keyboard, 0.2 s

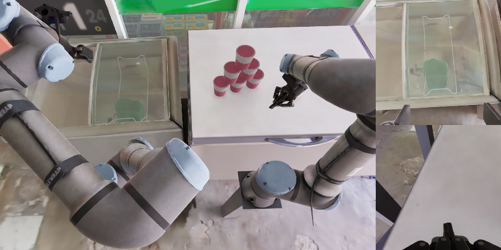R 394 855 563, -60 75 -28, -31 11 94, 0. L -395 526 547, -1 89 46, 100 0 2, 88. Camera 938, -2 88 48, 100 2 0

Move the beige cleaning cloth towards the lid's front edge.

R> d30 r2 w14 e10 l5 x1
